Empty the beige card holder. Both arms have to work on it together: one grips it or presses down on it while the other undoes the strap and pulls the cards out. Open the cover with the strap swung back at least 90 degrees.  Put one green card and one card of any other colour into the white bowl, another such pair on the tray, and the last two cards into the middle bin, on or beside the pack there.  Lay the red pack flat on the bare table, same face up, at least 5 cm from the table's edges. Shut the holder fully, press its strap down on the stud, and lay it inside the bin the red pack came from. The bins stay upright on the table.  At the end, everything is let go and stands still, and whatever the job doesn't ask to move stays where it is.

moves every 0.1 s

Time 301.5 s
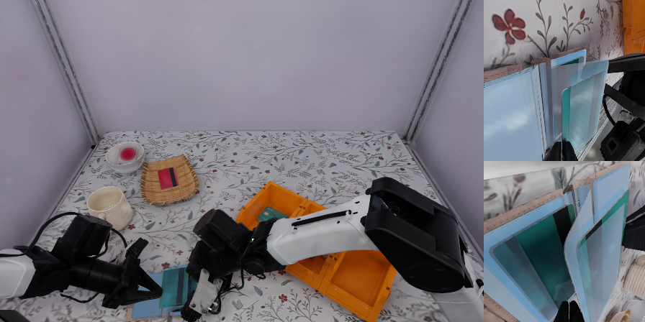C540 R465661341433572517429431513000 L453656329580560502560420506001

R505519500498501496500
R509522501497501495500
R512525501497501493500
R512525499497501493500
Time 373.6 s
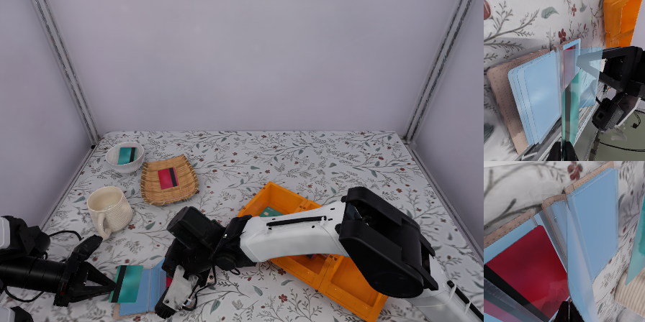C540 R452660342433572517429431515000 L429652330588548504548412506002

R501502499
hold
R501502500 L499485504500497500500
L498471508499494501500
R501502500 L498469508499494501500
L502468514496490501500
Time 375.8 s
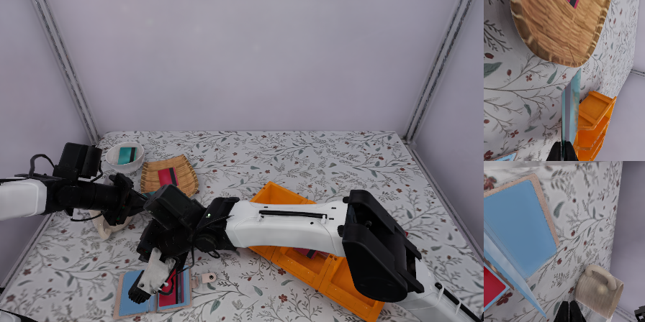C540 R441644343427567515434426510000 L442638378561566544545425549002

R491534495498501494500 L499496561504477506500
R490535495498502495500 L497498560504477506500
R491536496498502495500 L496499560504477506500
R492538496498502495500 L495499559504477506500
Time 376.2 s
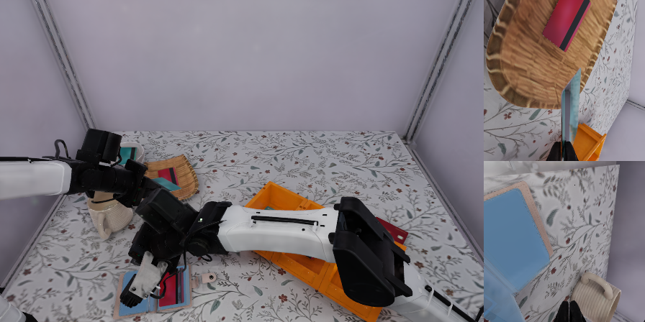C540 R437646342426566514435425509000 L443640393548570553539429559002

R490539496498502497500 L495501559503477506500
R489540496498502498500 L494503557503477506500
R490538497498503499500 L494503547503481506500
R489538498499503500500 L493510535503484505500
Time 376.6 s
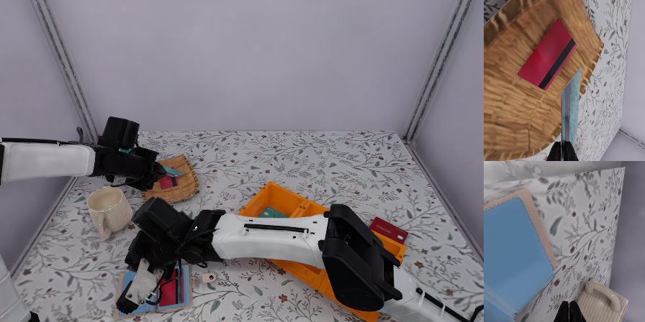C540 R434650341426565514435424509000 L443642407536572560531431565002

R489538498499503501500 L493514526503487505500
R491538499500503502500 L494520520503490504500
R493540500 L496521518504493504500
R497538500 L497520516506495503500
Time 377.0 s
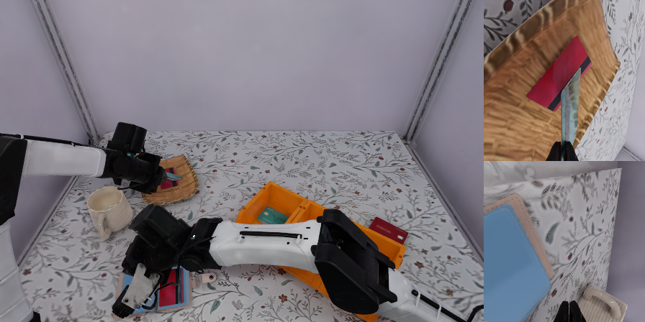C540 R431652340422561514439421508000 L441650410530575559528434569002

R500538500499502498500 L497520514507496502500
R503539499498502496500 L496523511506497502500
R504539499498502495500 L495528508505497502500
R505533499498503495500 L497520507505497502500
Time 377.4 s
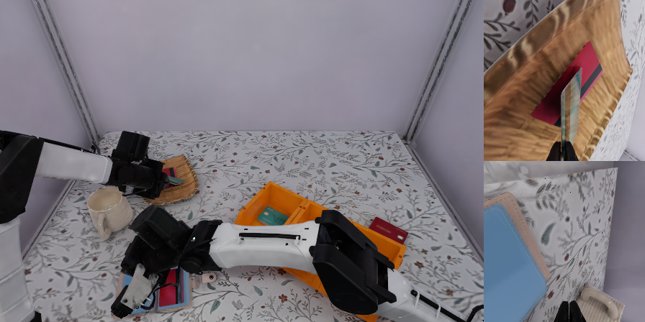C540 R430652341421559515441420508000 L442655412530573561527432568002

R505529499498503494500 L498512506505497502500
R507521499498502494500 L496511502502497503500
R507512499498502494500 L496510500501497503500
R507509499498502494500 L496510500501498503500
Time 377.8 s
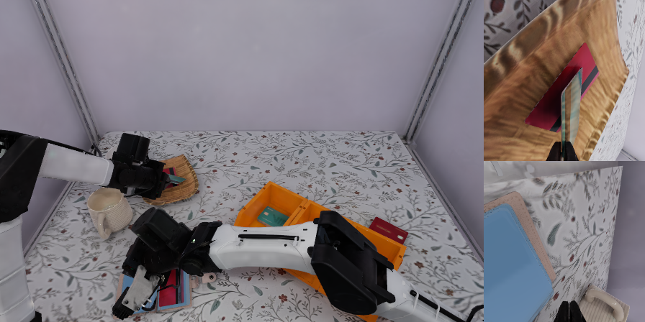C540 R431654341422561515440421509000 L442656413531571563527430566002

R508506499498502494500 L496510500501498503500
R507500499499502495500 L496510500500498503500
R507496500499502495500 L496509498499498503500
R507492500499501496500 L496508497498499503500
